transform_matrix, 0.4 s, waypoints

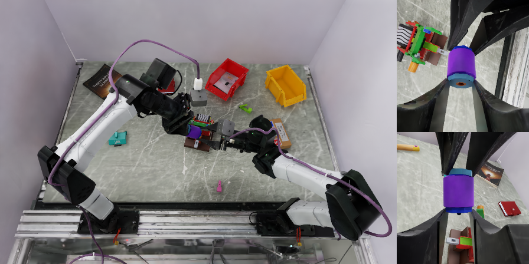R 238 -3 220, 22 98 -1, 89 -19 41, 33. L 237 46 257, 5 -70 -72, -99 -15 8, 33. Camera -200 28 953, 52 -3 -85, 0 -100 3
right matrix: -0.396 0.892 0.217 0.238 0.100 -0.193 0.976 -0.003 0.913 0.408 -0.013 0.220; gripper: 0.033
left matrix: 0.162 -0.986 0.046 0.237 -0.701 -0.148 -0.698 0.046 0.694 0.081 -0.715 0.257; gripper: 0.033

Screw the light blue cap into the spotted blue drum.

right matrix: -0.399 0.891 0.216 0.238 0.100 -0.192 0.976 -0.003 0.911 0.411 -0.013 0.220; gripper: 0.000
left matrix: -0.208 -0.971 0.119 0.237 -0.718 0.069 -0.692 0.045 0.664 -0.229 -0.712 0.258; gripper: 0.030
